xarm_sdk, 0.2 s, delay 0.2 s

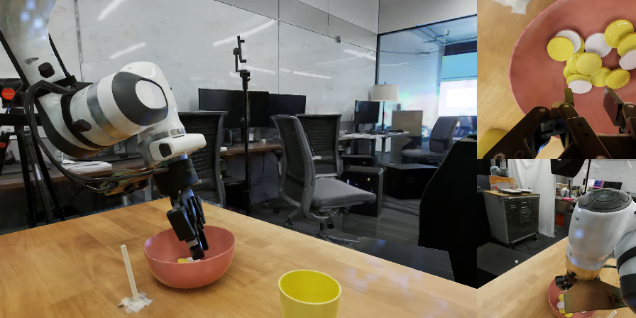R 546 94 57, 14 -30 -94, 71 70 -12, 39. Camera 270 -352 296, 63 76 -14, 77 -64 -2
arm.set_servo_cartesian([545.6, 94.3, 56.7, -173.0, 18.2, 136.9])
arm.set_gripper_position(374)

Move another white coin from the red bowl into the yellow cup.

arm.set_servo_cartesian([554.3, 84.9, 61.1, -171.8, 19.8, 136.2])
